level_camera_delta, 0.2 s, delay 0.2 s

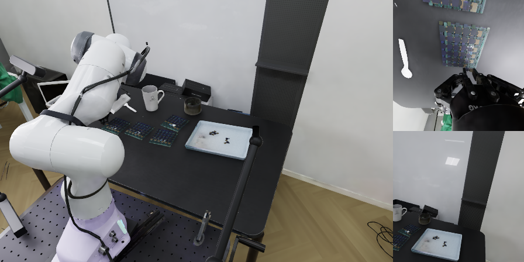R -500 830 1115, -26 96 10, -39 -1 -92, 25. Camera 862, -1 63 78, 100 1 0

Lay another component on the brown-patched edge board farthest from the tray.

R498505500500497498476
